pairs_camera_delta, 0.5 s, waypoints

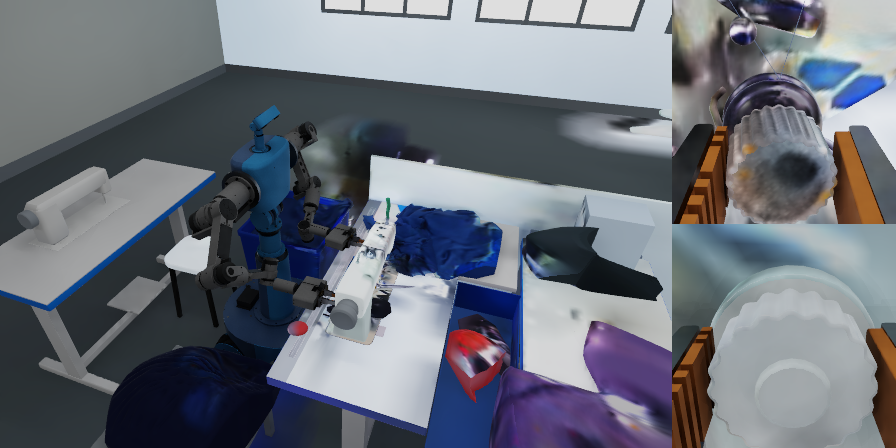R 5 281 1632, 94 19 -29, -34 48 -80, 32. L 118 84 1864, 89 26 -37, -45 46 -76, 22. Camera 1241, 0 -83 -56

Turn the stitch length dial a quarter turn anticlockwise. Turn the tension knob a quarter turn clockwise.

R: position x=+0 y=+0 z=-1 rotation rx=-43.9 ry=-9.0 rz=+13.3 grip=+21 | L: position x=+0 y=+0 z=+0 rotation rx=+41.5 ry=+11.9 rz=-17.3 grip=+18
